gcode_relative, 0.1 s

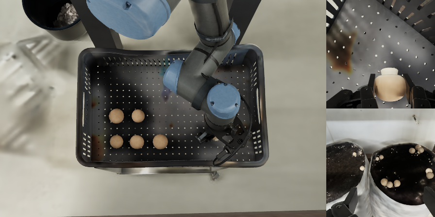R 377 -306 1372, 84 4 -54, 3 -100 -1, 88. L -477 -140 686, -14 -3 -99, -61 79 6, 40. Camera -626 -3 1892, 19 1 -98, -1 -100 -1

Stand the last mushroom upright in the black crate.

T1 G91 G1 X0.0 Y0.0 Z0.0 A0.0 B0.0 C0.0 S87.6
T2 G91 G1 X0.1 Y-0.2 Z-1.2 A0.0 B0.0 C0.0 S0.9
